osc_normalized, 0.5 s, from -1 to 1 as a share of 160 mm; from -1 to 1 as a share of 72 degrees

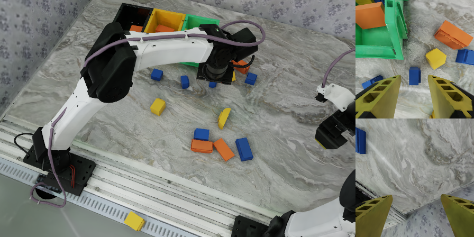R 296 -373 129, 0 0 -100, 82 -58 0, 92. L 413 -30 46, 39 5 -92, 14 -99 1, 49. Camera -73 -84 704, 41 15 -90, 34 -94 0

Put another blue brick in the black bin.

[0.000, 0.000, 0.000, 0.000, 0.000, 0.000, -1.00, -0.003, 0.001, -0.006, -0.002, -0.002, 0.005, -0.07]
